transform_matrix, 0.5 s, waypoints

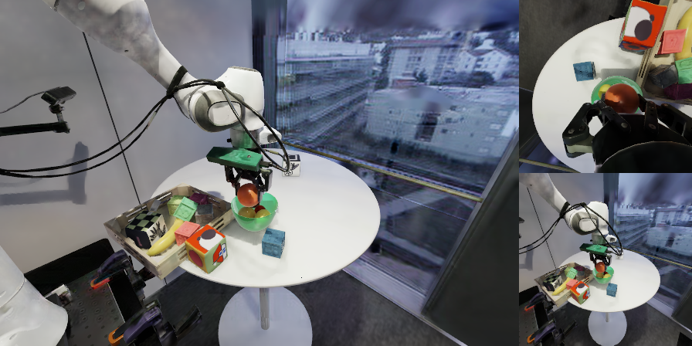R 537 -77 132, 0 1 -100, -35 94 1, 70. Camera 181 -491 502, 61 63 -47, 71 -70 -1
matrix: -0.938 -0.347 0.000 0.537 -0.347 0.938 0.006 -0.077 -0.002 0.005 -1.000 0.132; gripper: 0.070

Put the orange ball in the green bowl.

matrix: -0.938 -0.347 0.000 0.537 -0.347 0.938 0.006 -0.075 -0.002 0.006 -1.000 0.117; gripper: 0.030
